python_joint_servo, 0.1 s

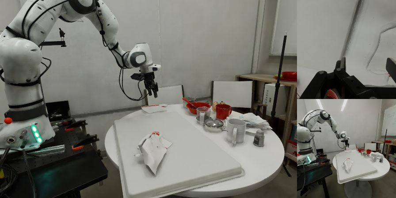R joints 22 39 -10 -104 5 153 14, 676 143 150, 18 -2 -98, 5 100 -1, 68. Camera 63 -800 459, 50 82 -28, 84 -53 -5
arm.servo_j([0.388, 0.682, -0.173, -1.822, 0.092, 2.672, 0.252])
arm.gripper.move(0.068)

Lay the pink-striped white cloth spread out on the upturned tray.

arm.servo_j([0.427, 0.817, -0.190, -1.645, 0.101, 2.632, 0.371])
